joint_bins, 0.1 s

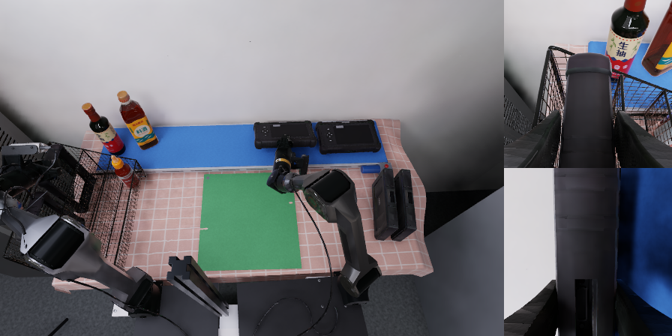R joints 32 122 -60 62 -50 55, 488 -156 87, 92 -18 -34, -34 1 -94, 37. L joints 60 95 -77 -56 61 82, 334 554 257, 77 0 -64, -1 -100 -1, 38. Camera -140 -20 965, 51 -1 -86, -5 -100 -2

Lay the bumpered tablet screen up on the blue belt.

128 128 128 129 129 127 0 128 128 128 128 128 128 0
